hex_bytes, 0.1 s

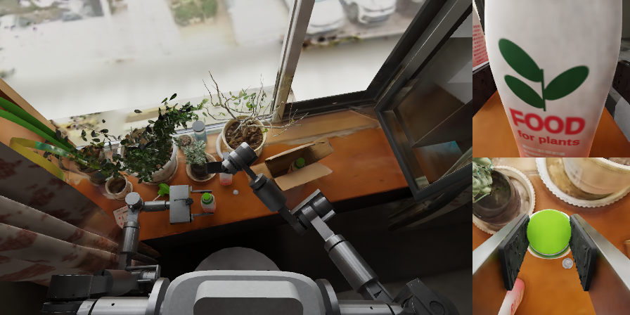R -35 1117 478, -7 91 41, 99 3 11, 30. L -109 1221 342, 99 11 10, 10 1 -99, 94. Camera 1309, 1 91 42, 100 -1 0

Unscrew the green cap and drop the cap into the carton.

7E085B7628DD80583DFFF800800800800800800008
